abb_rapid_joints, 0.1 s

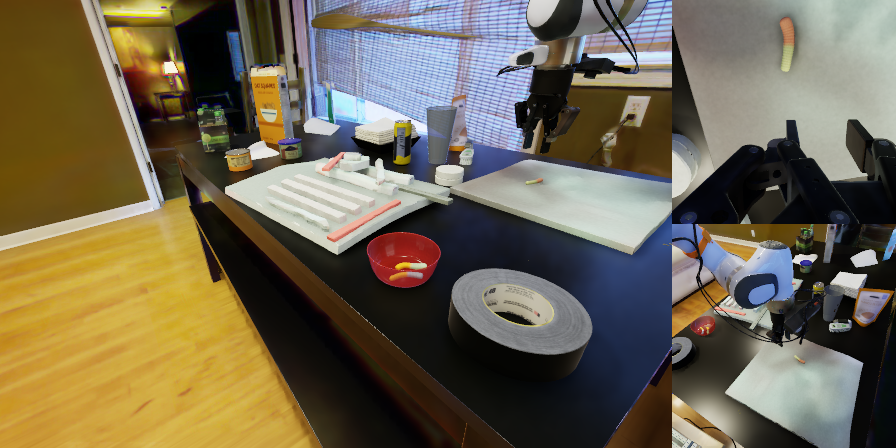R joints -36 25 3 -121 -5 148 -103, 489 -321 128, 1 -3 -100, -96 27 -2, 40. Camera 180 503 337, 71 -53 -46, -62 -78 -6
MoveAbsJ [-35.8,24.6,2.7,-121.0,-5.1,147.5,-103.1], vmax, fine, tool0;
g_MoveTo 40.1;

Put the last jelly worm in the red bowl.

MoveAbsJ [-38.8,30.5,3.5,-112.6,-3.6,143.1,-108.3], vmax, fine, tool0;
g_MoveTo 40.4;
